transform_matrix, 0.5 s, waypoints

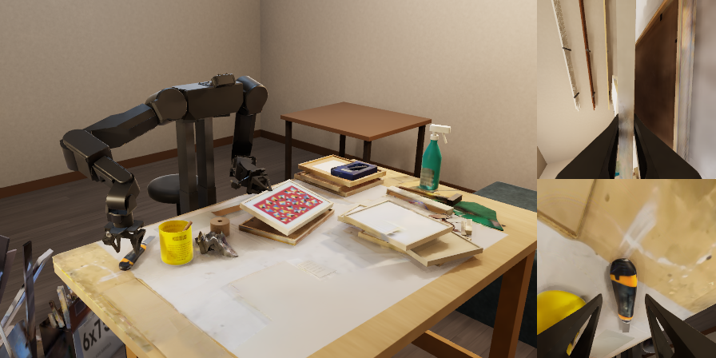R 307 -547 50, -4 5 -100, -83 -56 0, 60. L 309 34 89, 97 -7 -22, -22 -4 -97, 19. Camera 1662 -1186 806, -70 63 -34, 67 74 0
right matrix: 0.561 -0.827 -0.036 0.307 -0.825 -0.563 0.051 -0.547 -0.063 0.001 -0.998 0.050; gripper: 0.060
left matrix: -0.062 -0.222 0.973 0.309 -0.997 -0.040 -0.073 0.034 0.055 -0.974 -0.219 0.089; gripper: 0.019

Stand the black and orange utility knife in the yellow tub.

right matrix: 0.562 -0.826 -0.037 0.307 -0.825 -0.563 0.049 -0.550 -0.062 0.003 -0.998 0.032; gripper: 0.062
left matrix: -0.061 -0.224 0.973 0.309 -0.997 -0.039 -0.072 0.035 0.054 -0.974 -0.221 0.081; gripper: 0.000
